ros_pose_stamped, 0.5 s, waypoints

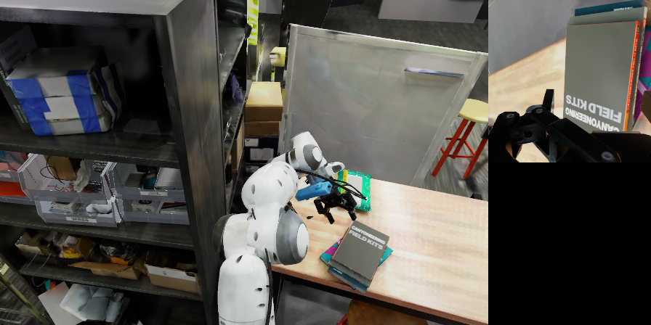R 503 -397 169, -60 -41 -69, 46 53 -71, 88. Camera -140 39 1052, 75 -9 -66, -12 -99 0
pose: {position: {x: 0.5028, y: -0.3970, z: 0.1691}, orientation: {x: -0.356, y: -0.848, z: 0.331, w: 0.213}}
gripper: {position: 0.0885}

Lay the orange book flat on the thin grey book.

finished: true
